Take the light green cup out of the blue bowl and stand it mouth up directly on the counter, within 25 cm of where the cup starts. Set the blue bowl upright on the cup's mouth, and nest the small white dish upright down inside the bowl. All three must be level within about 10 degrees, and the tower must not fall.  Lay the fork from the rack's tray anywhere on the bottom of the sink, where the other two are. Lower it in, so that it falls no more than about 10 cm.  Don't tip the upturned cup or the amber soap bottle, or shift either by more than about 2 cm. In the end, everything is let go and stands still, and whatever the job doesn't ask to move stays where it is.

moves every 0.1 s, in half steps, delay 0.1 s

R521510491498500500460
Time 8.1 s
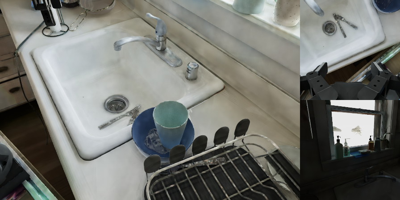C547 R443563375499600498514498401085

R545522479498500500460
R585544460496498500460
R620562444494498499490
R650578430492498499461
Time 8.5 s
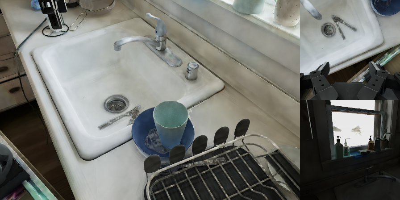C547 R448565373500600497515497401071

R667588422492498499475
R678594415490498499488
R682598411490498499493
R684600410490498499500
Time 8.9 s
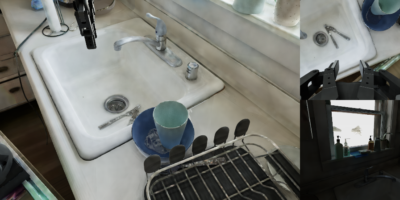C547 R468574365501600494515494401040

R684600410490498499500
R682598411490498499500
R678594415490498499500
R652580426492498499500
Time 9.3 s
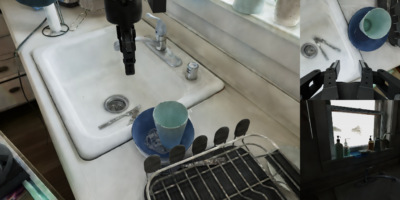C547 R490585354502600490516490402038

R626568439494498499500
R586546456
R554530472
R528516483
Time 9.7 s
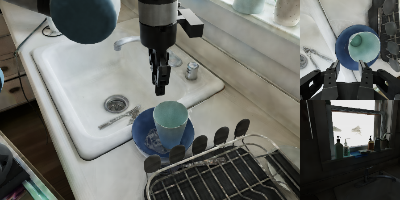C547 R506594347503599488517488402038

R513510492
R507506495
R502504496
hold
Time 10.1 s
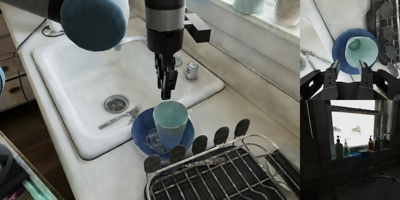C547 R509595346503599487517487402038

hold
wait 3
R505518511501500494500
R512538520504500486500
R514562518504500486500
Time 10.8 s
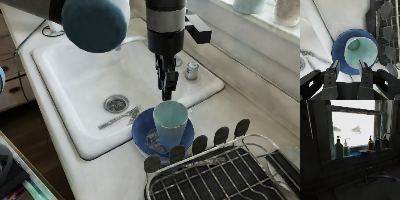C547 R509596345503599487517487402038

R512580514503500488500
R509582507503500492500
R506578501
R502558500
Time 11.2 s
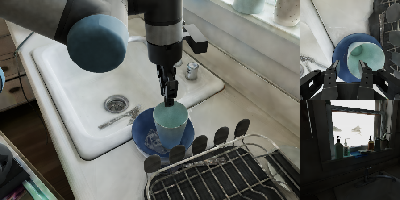C547 R511604347508599488516487402038

R500540500
R498526500500500500462
R498516502500500502462
R498512502500500502462
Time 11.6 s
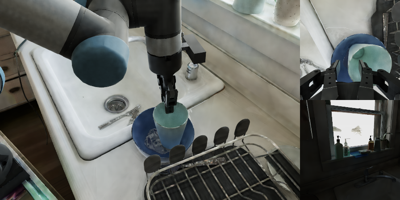C547 R512609347509599489516487402038

R498508502
R498506502500500500470
R498502502500500500483
hold
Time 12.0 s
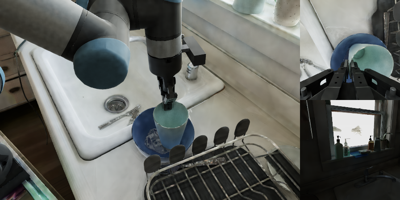C547 R512610346509599489516487402004

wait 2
R498478502
R498456502
R505410507500504502496
R513372512500506502496
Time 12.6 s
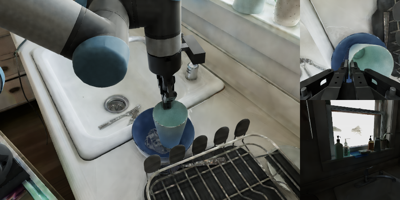C547 R511608347509599489516487402004

R547358526500512502496
R580356538500516504496
R619388551500518504496
R650422559500520504496
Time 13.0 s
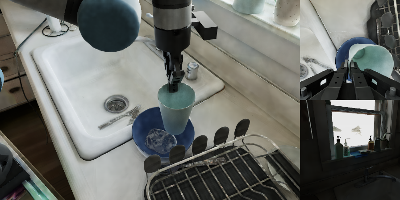C547 R516594349507599488512487402004

R661480564499522506496
R665526566499524506496
R634578559499524508496
R601616551499524508496
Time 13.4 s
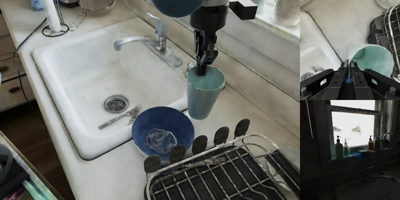C547 R534589357503599487504487401004

R566620538499520506496
R541614527500518504496
R524580517500512502496
R515550510500508502496
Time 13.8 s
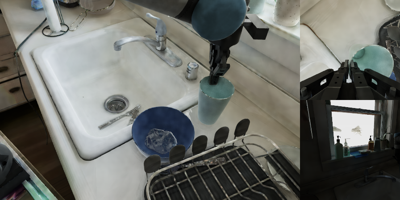C547 R543602362499599487495487401004

R509526505
R506512503
R504504502
R504502500
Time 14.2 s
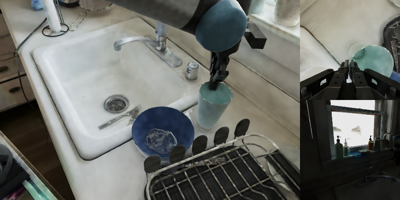C547 R544607363498599487493487401004

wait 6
R502508500
R502516500
R504520500
R502524500
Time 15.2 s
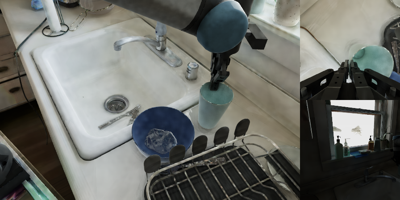C547 R545608363498599487493487401004

R502522500
R500518500
R498514498500500500530
R498512498500500500530
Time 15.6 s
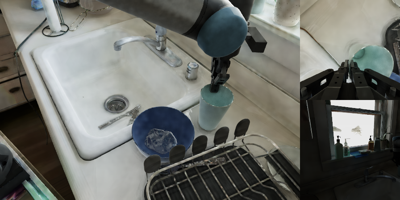C547 R546610363499599487493487401004

R496508498500500500530
R496508500500500500530
R496506500500500500524
R496504500500500502510
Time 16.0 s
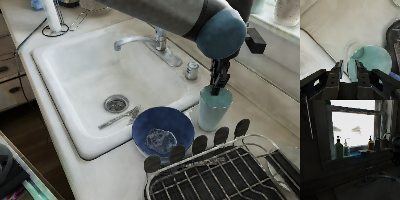C547 R546611363499599487493487401029

R496504500
hold
hold
hold
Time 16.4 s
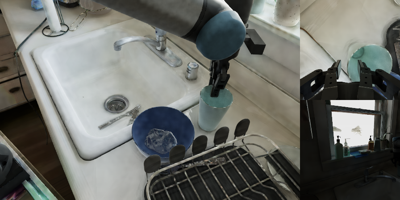C547 R545611363499599487493487401034

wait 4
R504472502
R503448504498498498500
R515416478485486494500
R524392451469472488500
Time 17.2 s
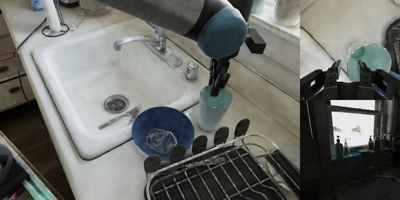C547 R545610363498599487493486401034

R551404410450456482500
R575424378436442476500
R598484375436444476500
R613538381442448479500
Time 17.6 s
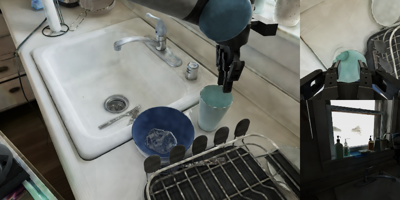C547 R551600354507595470507470405034

R623588396452458484500
R628622407461466487500
R633632417471476490500
R636632426479482493500
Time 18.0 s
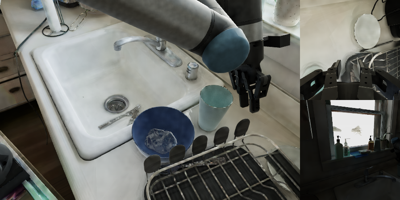C547 R565608341522586454522450416034

R620610440485488494500
R605590450490492497500
R573560467494496497500
R547536480
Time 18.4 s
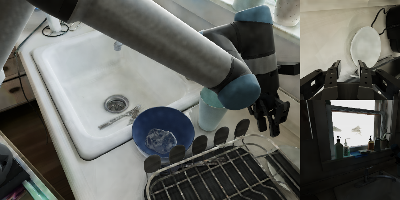C547 R580622333527582449526443422034

R526518487
R513506494
R507502495
R504500497
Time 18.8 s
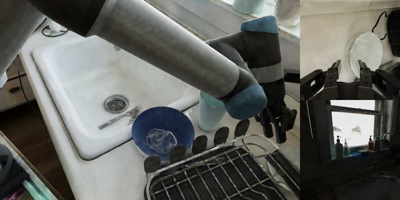C547 R584625332527582449526443422034

R502498498
hold
hold
hold
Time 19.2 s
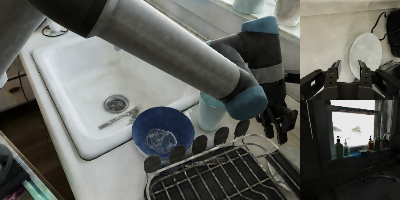C547 R585625331527581449525442422034

hold
R505518489
R513536475
R518548468
R520556464
R516544472
R511532479
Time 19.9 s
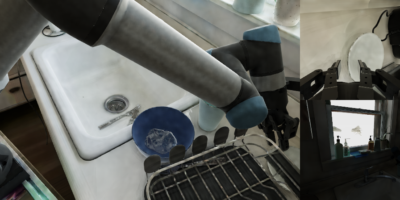C547 R586630328528581448525442422034

R507520489500500500466
R505514493500500500466
R502508496502500500466
R500506498
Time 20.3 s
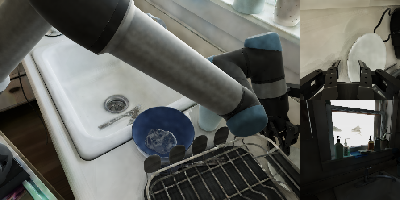C547 R587633326528581448525442423030

R500504500502500500474
R500504500500500500488
hold
hold
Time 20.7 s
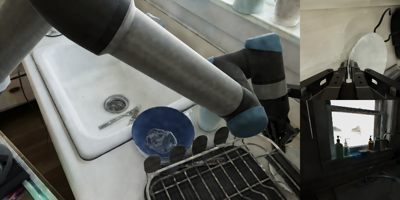C547 R588633326528581449525442422004

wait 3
R503496504504490498496
R507490507508482497496
R511484509511472495496
R513478510515466494496
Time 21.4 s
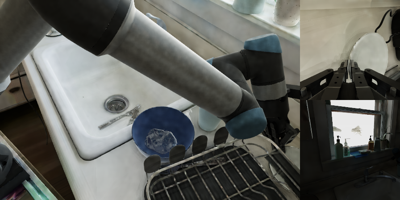C547 R588633326529582450527443422004

R515474510515462492496
R517470510515460492496
R517448510508460487496
R515430508500462484496
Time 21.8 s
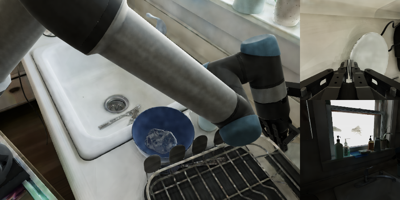C547 R590632327538584461538447424004

R513396506485468476496
R509370505473474471496
R491354509467480470496
R472346513467484472496
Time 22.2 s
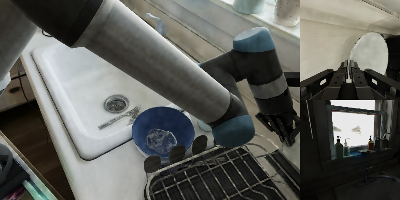C547 R591622328550579463544441432004

R435348524473488477496
R405352533480490481496
R372364543489492489496
R349374550497494496496
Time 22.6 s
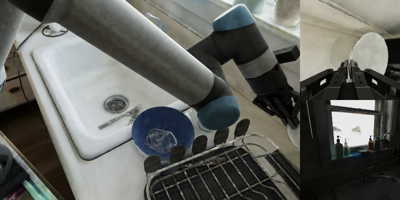C547 R585606330559569458541429442004

R330386556502496500496
R320398559504498502496
R311414564505502507496
R306426569505504509496
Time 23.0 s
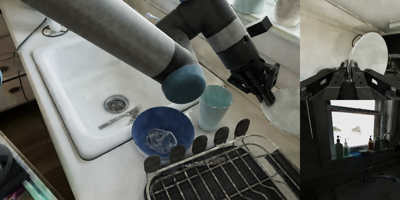C547 R566592337560568459542429443004

R305448575505506513496
R303468581502510514496
R305502577506514519496
R306528573507520523496
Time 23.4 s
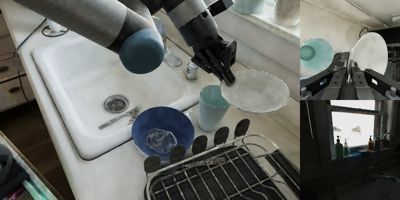C547 R543586346556572459544432441004

R315566550519526528496
R321596529528530532496
R340618505538534533496
R356632489544536534496
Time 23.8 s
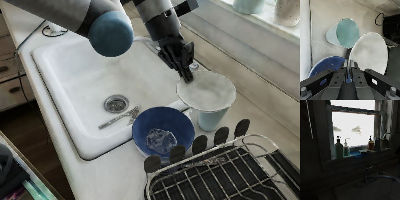C547 R521593353543580459545441433004

R383618482543532529496
R406602478537528525496
R437568484526520515496
R461540489517512508496
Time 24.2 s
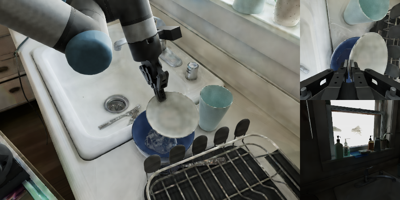C547 R506608351527591469542460418004

R478518495510508503496
R490506497506504501496
R496500500
hold
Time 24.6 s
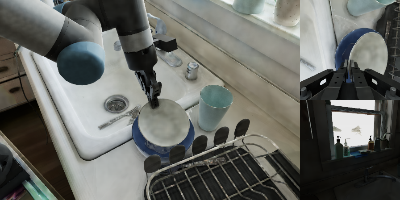C547 R503612350523593473539465415004

R500496500
R500496500
hold
hold
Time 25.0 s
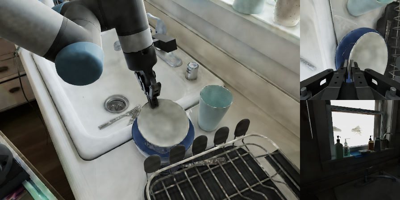C547 R503612350523594474539466414004

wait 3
R503520494
R504538486
R504550486
R504558486
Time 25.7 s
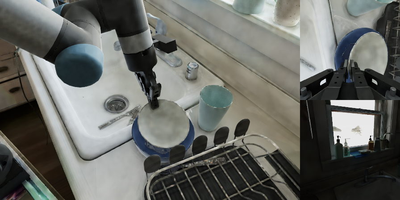C547 R503613349524593474539466414004

R503558490
R501554494
R500542498
R498530498
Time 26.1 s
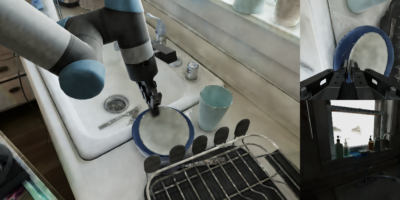C547 R503619348524593474539466414004

R498522500498500502514
R498516500498500502510
R498510500498500502510
R498508500500500502510
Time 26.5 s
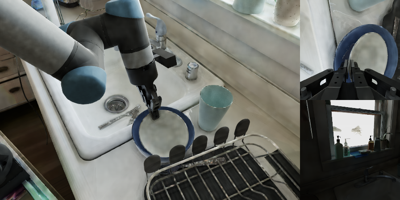C547 R503622348524593473539466414006

R500506500500500500506
R500504500
hold
hold
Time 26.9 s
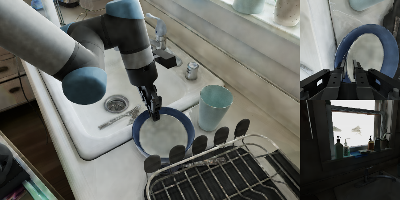C547 R503623348524593473539465414014

hold
R495484505
R491466511
R485456522505500509500
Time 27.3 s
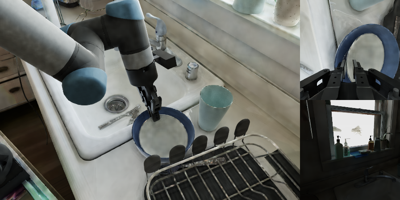C547 R503623348524593473539465414014

R482452536508502515500
R480462546515504524513
R482476552518506532513
R487484543517506526513
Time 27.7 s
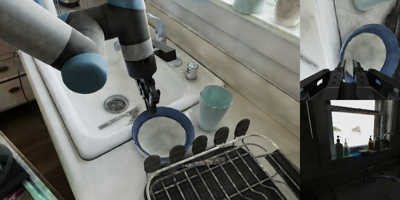C547 R501619352518595476540470413014

R490490529512504520513
R496492518507502511507
R499494508503502504500
R502496504
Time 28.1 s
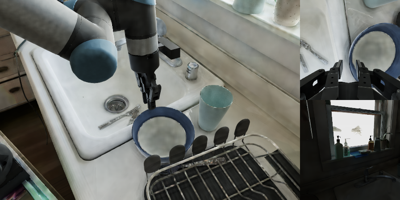C547 R499617356509598481541479411027

R502496502
R502496502
hold
hold
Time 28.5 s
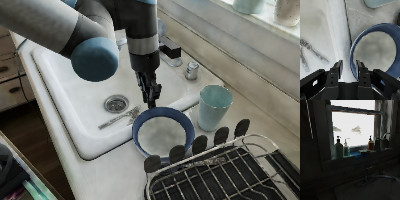C547 R499617356508598481540480411027

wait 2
R503518494
R503538490
R506552487
R504560484
R503550488
